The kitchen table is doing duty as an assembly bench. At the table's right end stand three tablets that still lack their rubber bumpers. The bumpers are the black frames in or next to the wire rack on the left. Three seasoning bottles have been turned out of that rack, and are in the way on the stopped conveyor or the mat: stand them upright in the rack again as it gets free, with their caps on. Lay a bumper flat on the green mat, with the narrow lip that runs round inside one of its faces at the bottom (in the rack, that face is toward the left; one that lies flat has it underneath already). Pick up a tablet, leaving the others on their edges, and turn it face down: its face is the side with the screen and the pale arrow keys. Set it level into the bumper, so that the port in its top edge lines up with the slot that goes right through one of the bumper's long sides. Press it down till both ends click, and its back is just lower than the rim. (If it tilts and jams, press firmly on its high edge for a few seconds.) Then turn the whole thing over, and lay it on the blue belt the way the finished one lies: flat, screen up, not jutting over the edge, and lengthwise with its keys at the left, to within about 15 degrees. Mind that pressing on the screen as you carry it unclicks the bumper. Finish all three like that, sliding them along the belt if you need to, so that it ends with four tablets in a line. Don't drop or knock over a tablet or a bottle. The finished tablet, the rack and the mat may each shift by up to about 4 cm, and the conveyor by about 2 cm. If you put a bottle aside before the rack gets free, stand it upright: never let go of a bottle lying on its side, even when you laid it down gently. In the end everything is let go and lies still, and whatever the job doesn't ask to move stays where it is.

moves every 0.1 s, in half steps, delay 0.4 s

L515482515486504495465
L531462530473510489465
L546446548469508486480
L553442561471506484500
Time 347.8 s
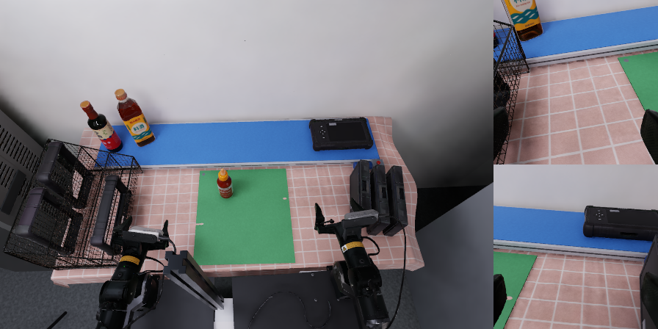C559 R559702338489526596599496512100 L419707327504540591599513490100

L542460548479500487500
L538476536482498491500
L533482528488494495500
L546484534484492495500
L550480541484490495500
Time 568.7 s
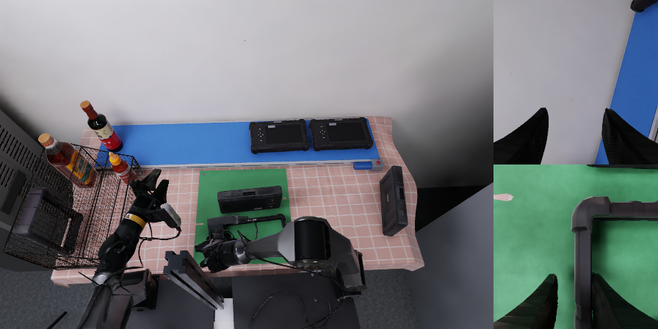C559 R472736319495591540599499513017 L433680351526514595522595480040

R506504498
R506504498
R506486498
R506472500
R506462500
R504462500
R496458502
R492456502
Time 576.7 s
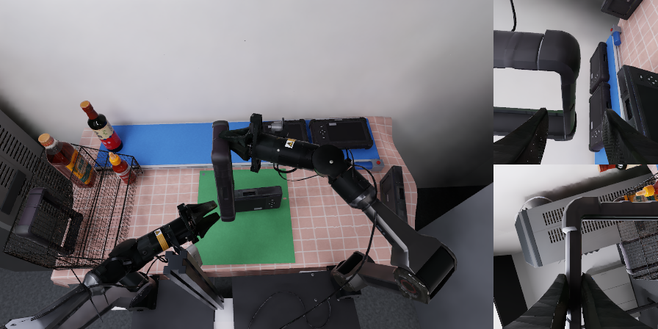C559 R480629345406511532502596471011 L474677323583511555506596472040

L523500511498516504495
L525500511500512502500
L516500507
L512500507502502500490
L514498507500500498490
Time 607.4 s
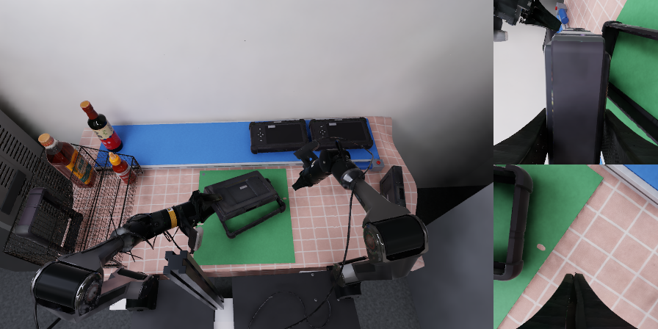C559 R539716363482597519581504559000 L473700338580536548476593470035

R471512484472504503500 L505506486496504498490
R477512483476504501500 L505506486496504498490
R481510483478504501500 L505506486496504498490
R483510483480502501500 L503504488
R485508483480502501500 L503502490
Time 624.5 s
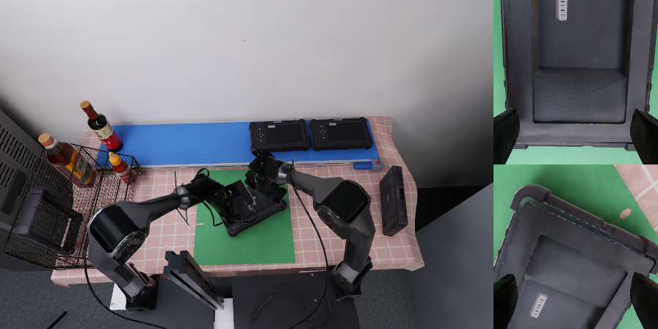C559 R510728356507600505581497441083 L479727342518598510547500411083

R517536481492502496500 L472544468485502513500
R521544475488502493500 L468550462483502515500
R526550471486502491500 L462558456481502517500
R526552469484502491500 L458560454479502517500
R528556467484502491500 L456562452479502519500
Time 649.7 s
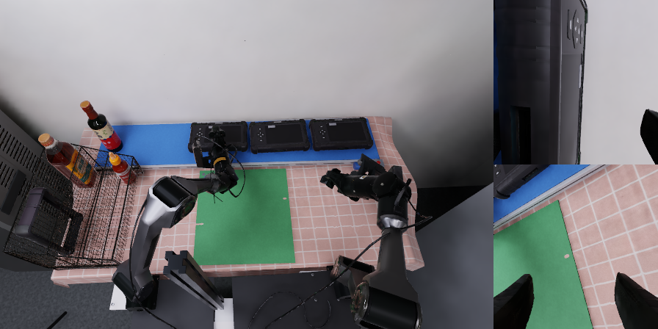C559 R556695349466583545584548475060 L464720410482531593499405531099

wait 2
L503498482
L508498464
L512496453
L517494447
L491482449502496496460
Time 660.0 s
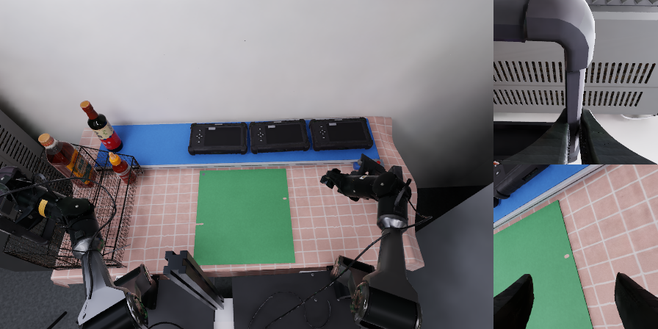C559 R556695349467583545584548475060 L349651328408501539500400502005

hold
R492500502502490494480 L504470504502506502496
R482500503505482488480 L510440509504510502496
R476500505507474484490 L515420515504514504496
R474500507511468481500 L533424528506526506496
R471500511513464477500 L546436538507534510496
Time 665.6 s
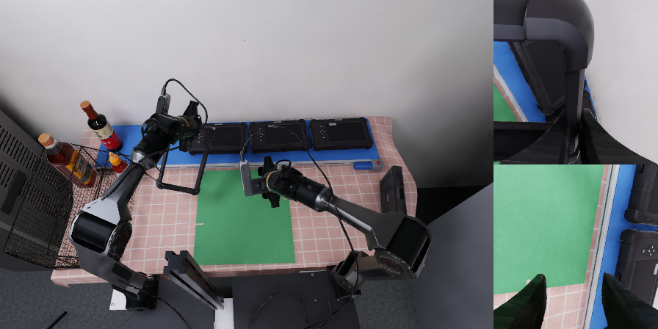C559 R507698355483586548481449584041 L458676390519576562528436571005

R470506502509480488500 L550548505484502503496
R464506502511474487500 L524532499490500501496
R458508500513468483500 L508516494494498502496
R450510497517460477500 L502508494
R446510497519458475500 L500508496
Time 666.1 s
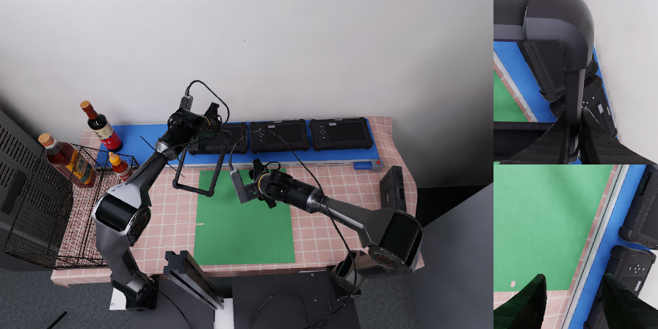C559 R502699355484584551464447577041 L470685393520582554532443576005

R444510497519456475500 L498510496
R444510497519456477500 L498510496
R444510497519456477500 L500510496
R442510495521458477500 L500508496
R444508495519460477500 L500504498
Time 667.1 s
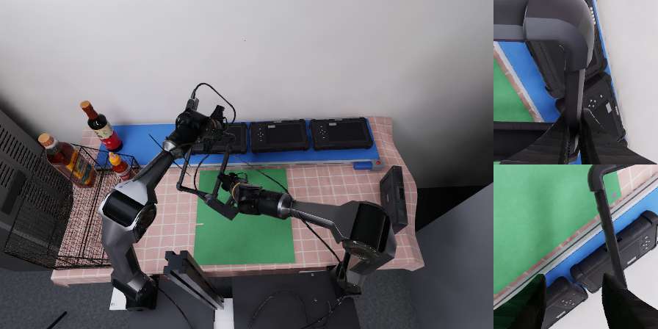C559 R484701355480578560419453535041 L472687393519584551532446578005

R474508495508482492500
R472508495509482490500
R472508495508482492500
R474508495506484492500
R482506495504490494500
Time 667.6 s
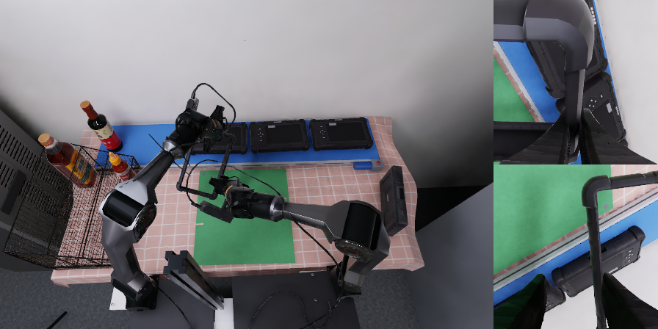C559 R479702354479576561412458521041 L472688393519584551532446578005

R486504495502494498500
R490504495
R492504498
R492504498
R492506498
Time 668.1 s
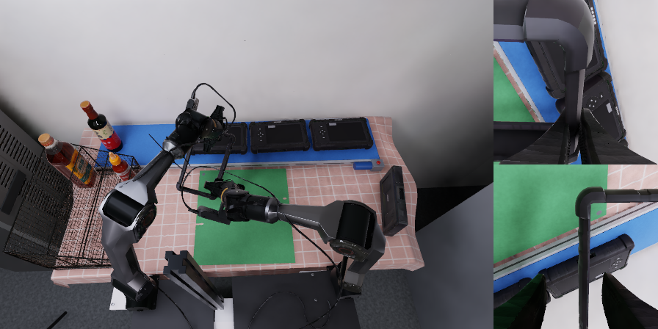C559 R476702354477575562408462512041 L472688393519584551532446578005

R494504498
R494502498
R496502498
hold
hold
hold
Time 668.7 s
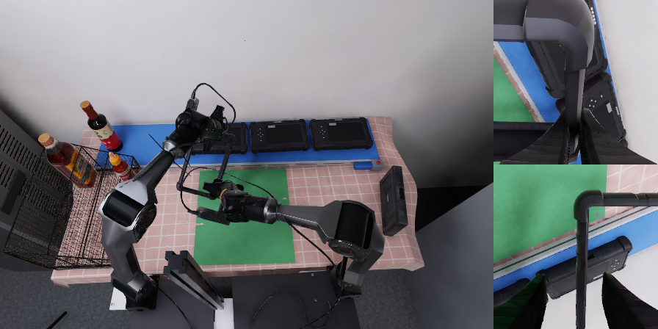C559 R475703354477574563408462511041 L472688393519584551532446578005

hold
R495518510
R489534519500500502500
R485542525500498502495
R490542530500500502494
R497536528
R503524518
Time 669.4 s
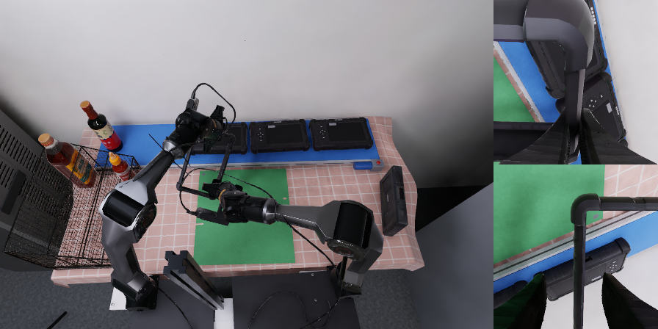C559 R474704354476574562408462510041 L472688393519584551532446578005

R503520516498502500490
R505518516498502500490
R503518516500502498495
R503518516
R503516516
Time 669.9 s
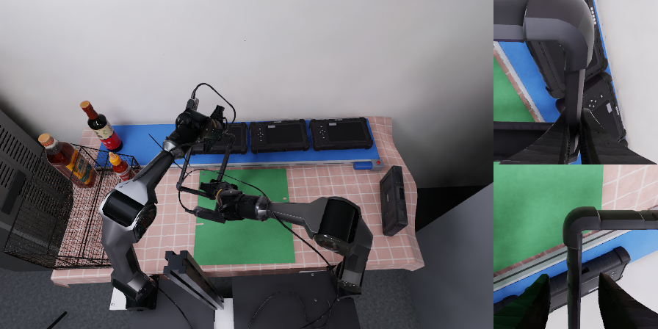C559 R470711358474574562409460509033 L472688393519584551532446578005

R501514518
R501508516
R503504512
R503498510
R504498508500502502474
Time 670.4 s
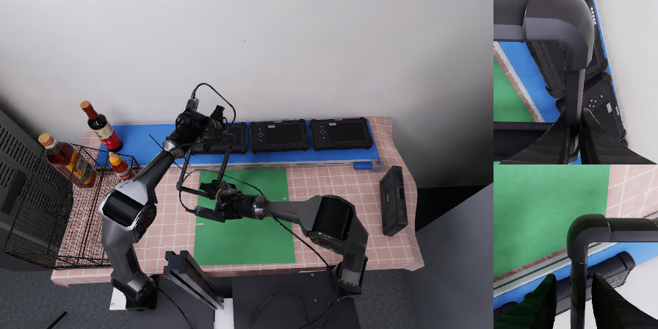C559 R470715360474574562408461509026 L472688393519584551532446578005

R504498508500502502474
R506498508500502500489
R504498506500502500495
R504498506500502500495
R504498506500502500495
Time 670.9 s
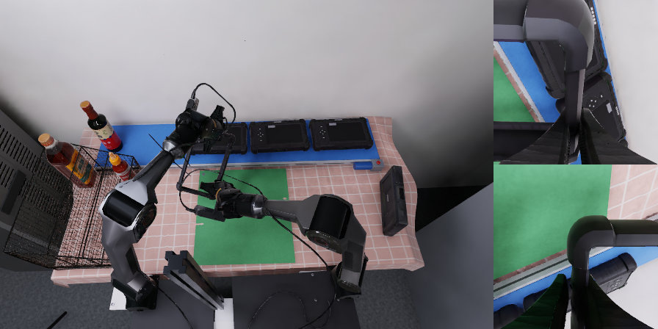C559 R470716361474574562408461509009 L472688393519584551532446578005

R504498504
R504498504
R502500504
R502500502
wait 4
L500502498498502500528
L500502498498502500528
L500502498500500500519
R496498494
R494498492
R494498492
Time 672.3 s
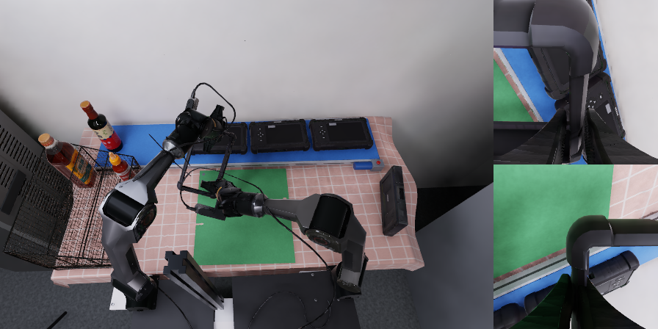C559 R471716362475574562409461510006 L472688393519584551532446578021

R496500494
R496500496 L496480492
R498500496 L491462480
R498500498 L488448469
L486442463
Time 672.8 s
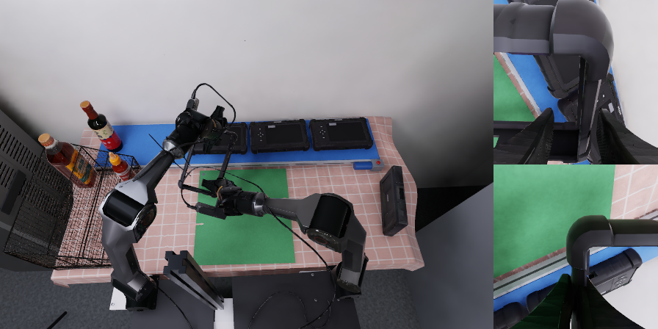C559 R471716362475574562409461511005 L472688392519584550533446578031

R504510492492506500495 L466442468501500510533
R507520484484514501495 L443444475503498518533
R509530478480520501495 L427446480507498524519
R509526484484516499495 L441458487507500520500
R515522479482518499495 L430466496507498522500
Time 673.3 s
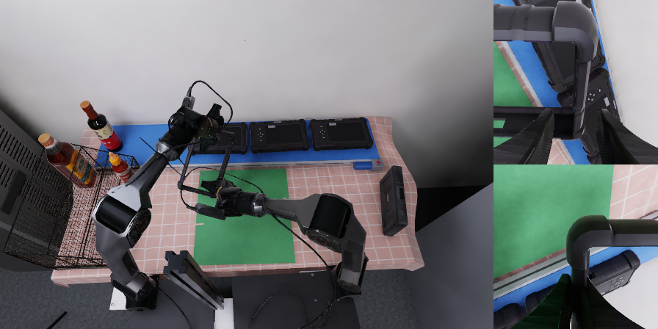C559 R470716362475574562409460511005 L470680388519584551532446578039

R520516471480520501495 L420474500507496526500
R524516465478524503495 L406476501506496532500
R517510473484518501495 L428482498503496526500
R520506471484520503495 L428496506501496528500
R524504467482522503495 L419506512500496530500
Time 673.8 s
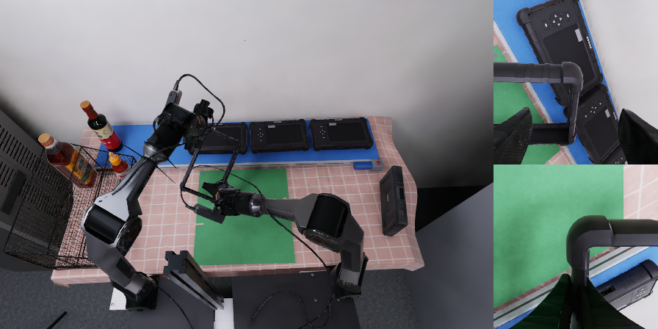C559 R472720358481581555411462525005 L459671385509583555538446576064

R528504461480526503495 L407510517502496534500
R530510460476526503495 L403512521502496536500
R530514458476528501495 L405508525504496536500
R530516458474528501495 L408508527504496536500
R530514458474528501495 L406506529504496536500
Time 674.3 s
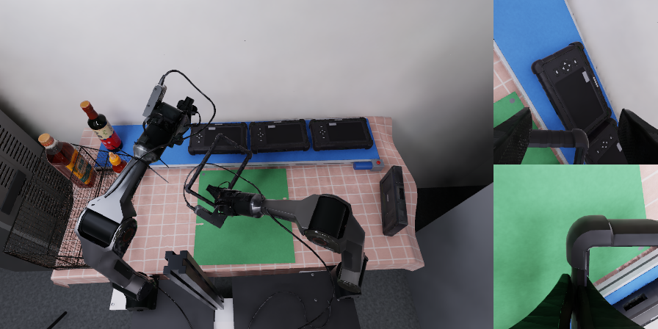C559 R476722352487587547416465542005 L444669387492582557545452575064

R530512458476528501495 L406506529502496536500
R530510458476528501495 L406508529502496536500
R530508458476528501495 L406510529500496536500
R530506460476528501495 L406512527500496538500
R532506460474528501495 L404510527500496538500
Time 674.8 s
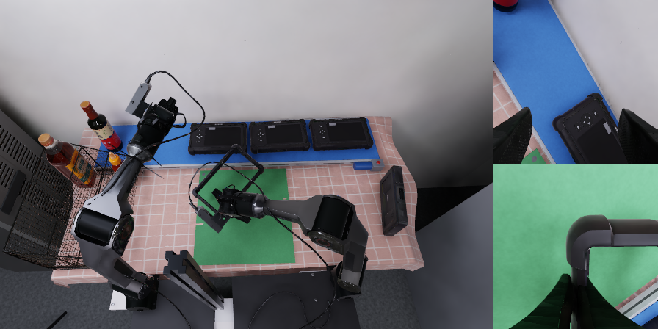C559 R481724344493594534426473561006 L426671391472576559552461576064

R525504473482522499495 L435508521499498526500
R523508475482522499495 L435508521499498526500
R524510471480522499495 L427508522499498528500
R528514467478526499495 L411510525498498534500
R523510473482520499495 L431510518497498526500
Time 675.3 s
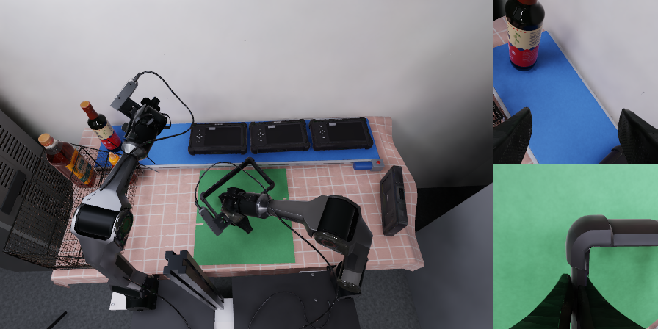C559 R484725335496598520437482576006 L408672396454567559558472577064

R521532479486518499495 L431508518497498526500
R519554481488516499495 L425504520499498528500
R519570481486518497495 L415504522498496530500
R511560489490514499495 L429506518499496524500
R506538494494510500495 L439504515499498522500
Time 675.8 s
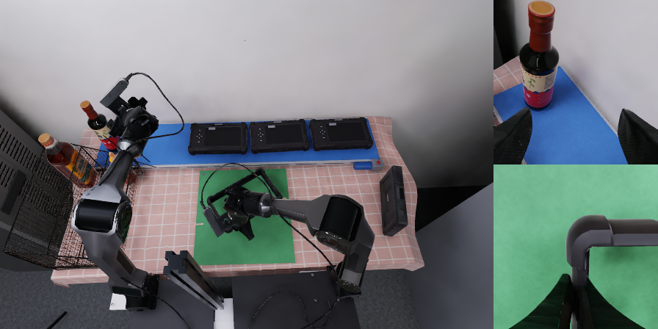C559 R488727330498600508447492585006 L394672400443558558561482577064

R504520500498506500495 L447504513499498518500
R506512502 L449504511499498518500
R506510502 L455506510497498514500
R506510502 L464506508497498512500
R506510502 L470506506497498510500
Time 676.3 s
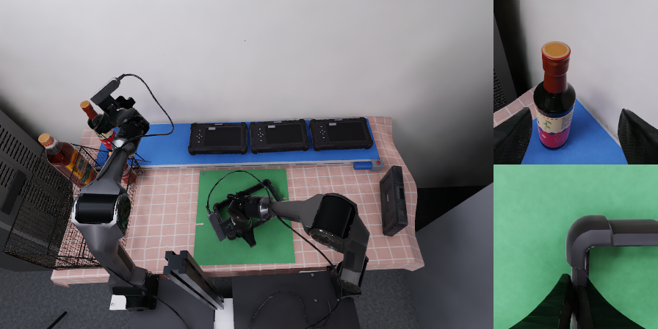C559 R490736326499600502453498588006 L381672403434547558562492578064

R506510500 L472504507497498510500
R506506500 L474504507500498508500
L474504505500498508500
L474502505500498508500
L478504503498498506500
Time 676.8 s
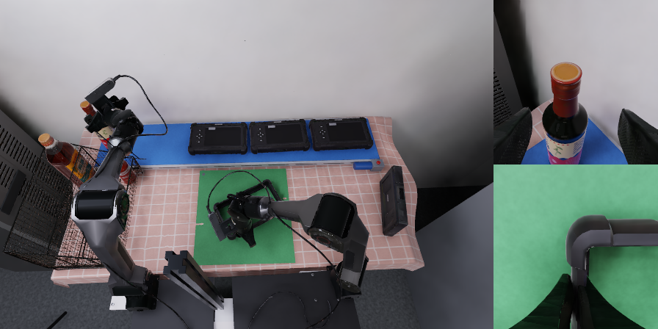C559 R490737326500600502454498589006 L374672405430542558563498578064

L484506501
L490506501
L492504502
L492504502
L492502500
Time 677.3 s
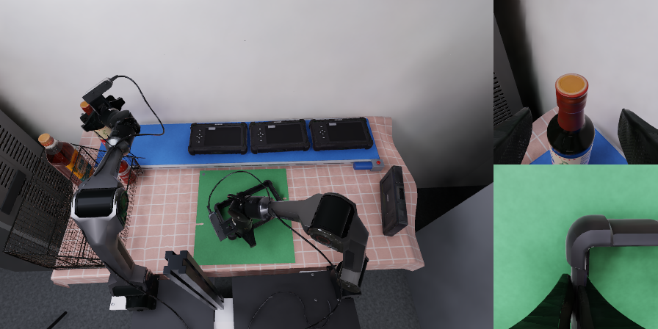C559 R490737326500600502454498589006 L371672406428539558563500578064

L494498500
L498496500
hold
hold
R502500500500502500530 L487504511
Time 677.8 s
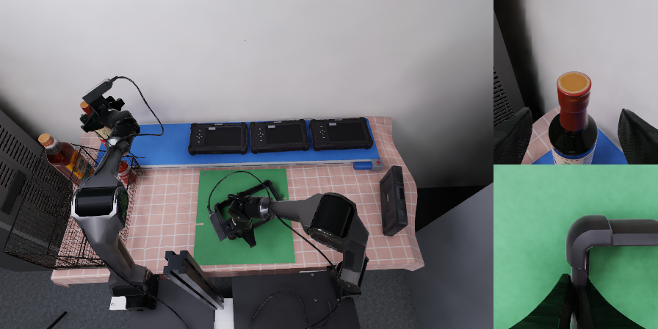C559 R490737326499600502454498589006 L370673406428540557562501578064

R502500500500502500530 L473510521
R498498500500500500521 L463516526
R490496499 L460520528502500500500
R500466504500502502500 L467516526
R510438507500506502500 L473512523
R517416511500510502500 L477508521
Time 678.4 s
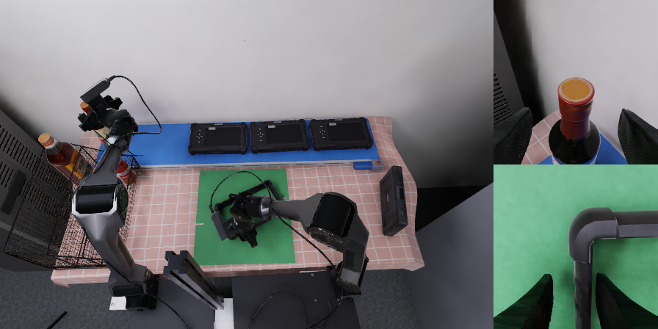C559 R492738327500600502456499590033 L367674408427539556562501579064

R516434509500508502500 L485506513
R533452516500518502500 L494502508
R553462523498528500500
R561468523498530500500
R571476522498532498513
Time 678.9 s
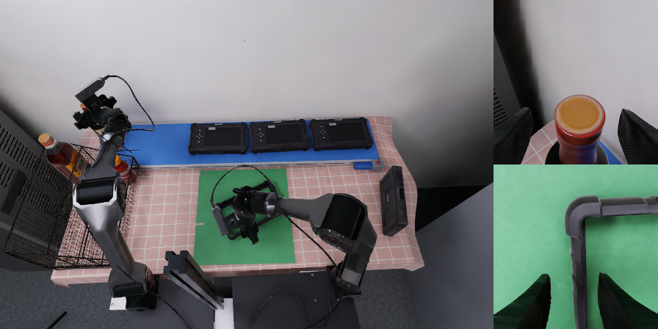C559 R493730328499600502459498591034 L360678412427539556562501579064

R577482520498536500513
R565486515498532500507
R569490518498532500500 L500498500500500500460
R575492518496536500500 L500498500500500500460
R563494515498530500500 L500500500500500500460
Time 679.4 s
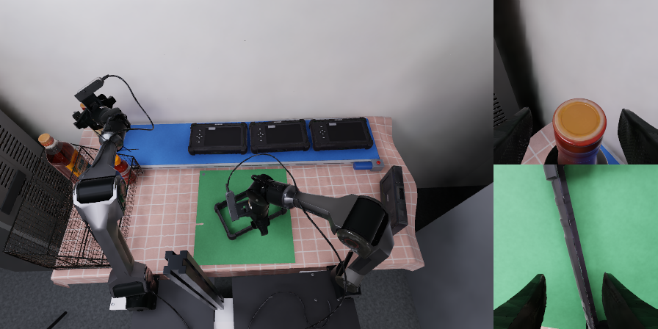C559 R503723333497600503477497597044 L360678413427539557562501579064

R565492515498532500500 L500500498500498500469
R573490516498534500500 L498500498500498500471
R563490513498530500500 L500500500500500500471
R565488511498532500500 L500500498500500500471
R571484514498534500500
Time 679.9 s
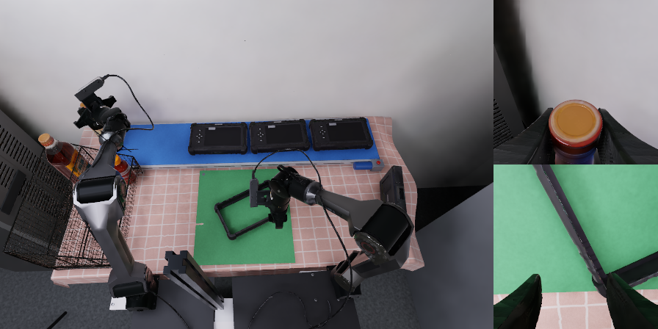C559 R517721337497600503502498600047 L360678414428539557562501578029

R562486509498530500500
R566484509500532500500
R572480510500534500500
R562482507500530500500
R564482505498532500500
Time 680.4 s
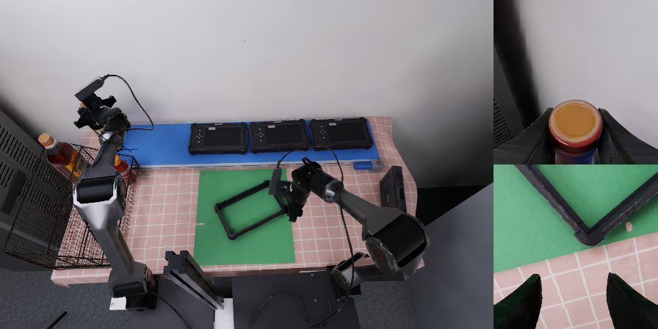C559 R531718341497600504526497597047 L360678414428539557562501578029

R572480506498536500500
R560482503498528500500
R562482503500530500500 L500472500502500502490
R568480506502534500500 L498442500
R556484505502528500500 L498440500
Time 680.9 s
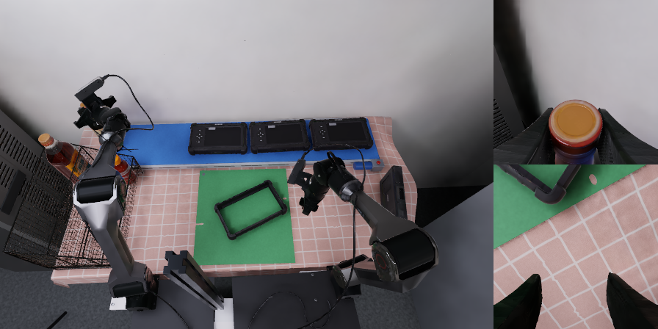C559 R545715344497600506548496588047 L360678414428539557562501578029

R560484505502530500500 L498416500504500504490
R570482508502536502500 L500388498508500506490
R556482507502530502500 L500386496510500509490
R558478509504530500500 L502364494513502511490
R568476510504534500500 L502338494517504513490
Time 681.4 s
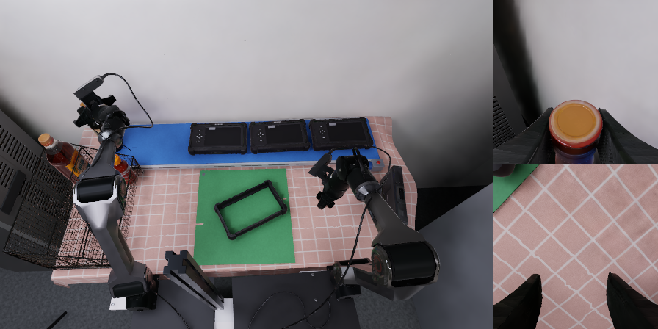C559 R558712345498600507567496574047 L360678414429542556562502578029

R552480507504524500500 L504346498519506513490
R532484504502516500500 L506360496519506513490
R540482504502520502500 L504382496519506513490
R562474505504532502500 L502394494517506513490
R556476505504528502500 L504396496519506513490
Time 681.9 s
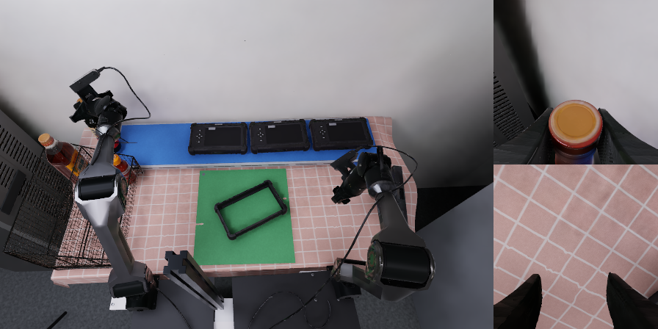C559 R572710347499600509583495556047 L359673414428546552560505580029

R560476503502530502500 L504396496519506513490
R568476504502532502500 L502394498521506513490
R558480503502528502500 L502394498521506513490
R562484503502530502500 L504404496519506511490
R570486504502536504500 L502424496516504509490
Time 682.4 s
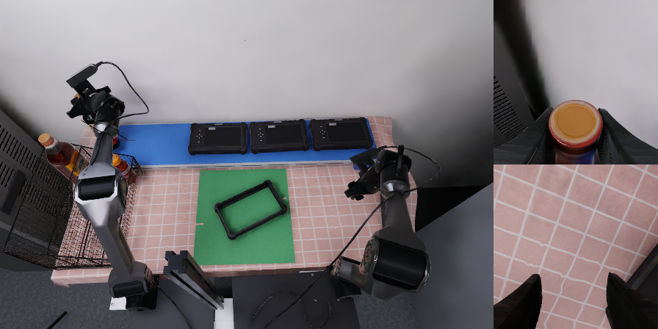C559 R582706347501599512592494539047 L360670414428547552560505580029

R560488503502530502500 L502454498510504507490
R562496503502530504500 L500486502
R562500503502530504500 L500508506
R562504503502530504500 L500514506
R554506505504524502500 L502514504
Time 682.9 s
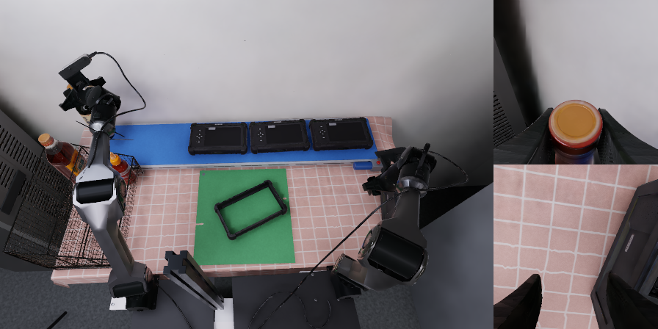C559 R595703347503599514599495516047 L360657413427539556561501579029

R546506506504520502500 L502512504
R540506506504516500500 L502510504
R534504508504514500500 L502508502
R530502508504510500500 L500506500
R526502507504508498500 L500502500
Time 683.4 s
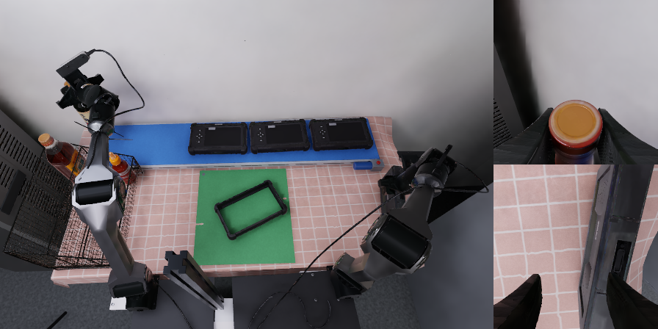C559 R606704346502599514600498496047 L360655413427537557562501578029

R526502507502508498500
R524502507502508498500
R524502507502508500500
R520500507502506498500
R514498507
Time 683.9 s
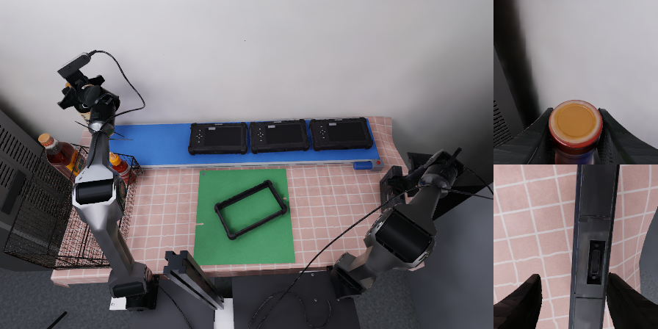C559 R612706346503599515599499488047 L360657414427538557562501578029

R510496507
R510496507
R508496506
R508496506
R506496504
